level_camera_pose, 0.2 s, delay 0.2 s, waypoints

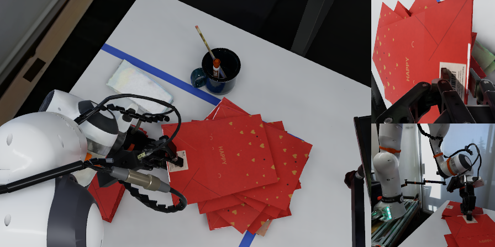R -27 1126 394, 73 67 -13, -68 72 -12, 30. Camera 1251, 0 91 40, 100 0 0
R493782348573567487432572488030

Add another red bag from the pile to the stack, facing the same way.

R496757349572568487431571486000
